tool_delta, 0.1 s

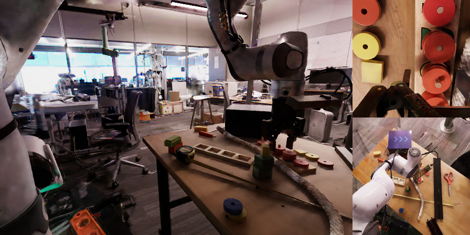R 339 231 540, 0 100 -1, -98 0 -20, 56. Camera 265, -1 22 98, 100 3 0

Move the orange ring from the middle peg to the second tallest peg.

R501507497501499500500
